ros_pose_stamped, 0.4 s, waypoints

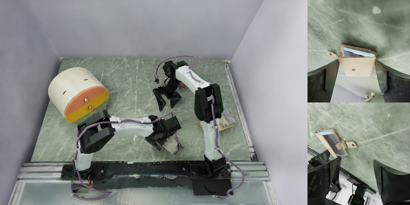R 326 -98 71, -22 33 -92, 47 -78 -40, 79. L 195 -48 32, 25 -20 -95, -72 62 -32, 78. Camera -180 10 948, 52 -4 -85, -1 -100 4
right_pose: {position: {x: 0.3264, y: -0.0984, z: 0.0711}, orientation: {x: -0.942, y: -0.265, z: 0.064, w: 0.195}}
right_gripper: {position: 0.0793}
left_pose: {position: {x: 0.1948, y: -0.0481, z: 0.0325}, orientation: {x: -0.412, y: 0.897, z: -0.143, w: 0.074}}
left_gripper: {position: 0.0776}

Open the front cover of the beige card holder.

right_pose: {position: {x: 0.3263, y: -0.0983, z: 0.0712}, orientation: {x: -0.942, y: -0.265, z: 0.064, w: 0.195}}
right_gripper: {position: 0.0802}
left_pose: {position: {x: 0.1905, y: -0.0440, z: 0.0402}, orientation: {x: -0.395, y: 0.853, z: -0.306, w: 0.152}}
left_gripper: {position: 0.0733}
